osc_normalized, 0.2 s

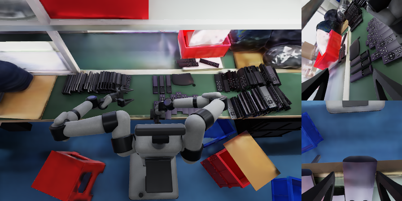R 267 -29 22, -1 -1 -100, 5 100 -1, 57. L 346 137 241, 26 -95 -20, -62 0 -79, 63. Camera -184 47 1194, 45 -3 -89, -4 -100 1

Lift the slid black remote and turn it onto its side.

[-0.001, -0.001, -0.029, -0.001, 0.003, 0.001, -0.27, 0.000, 0.000, 0.000, 0.000, 0.000, 0.000, -0.41]
